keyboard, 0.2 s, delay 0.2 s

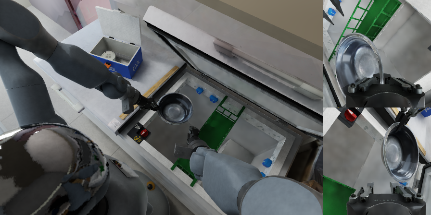R 133 773 294, 0 75 66, 14 -65 74, 36. L -10 806 422, 61 79 6, -78 62 -9, 9. Camera 883, 0 88 48, 100 0 0

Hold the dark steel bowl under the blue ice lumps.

R> a5 r1 w1 q2 l1 L> d9 f1 s2 e1 x9
